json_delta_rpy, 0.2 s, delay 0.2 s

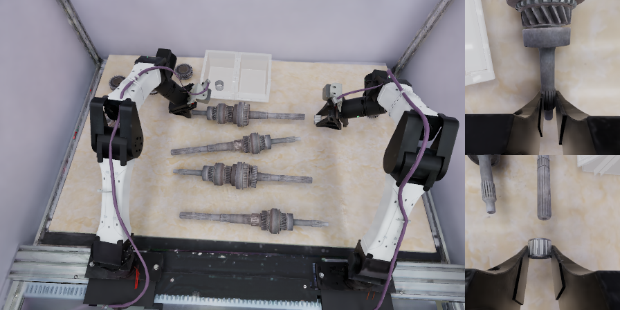R 464 -244 70, 15 83 -54, 98 -7 17, 31. L 504 187 24, 5 -56 -83, -99 5 -10, 17. Camera -81 16 840, 46 2 -89, 4 -100 0

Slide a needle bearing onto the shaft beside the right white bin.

{"right": {"position": {"x": -0.4, "y": 2.6, "z": -3.9}, "rotation": {"roll": 0.5, "pitch": 0.1, "yaw": 0.3}, "grip": 0.22}, "left": {"position": {"x": 0.2, "y": 0.3, "z": 0.0}, "grip": 0.00}}
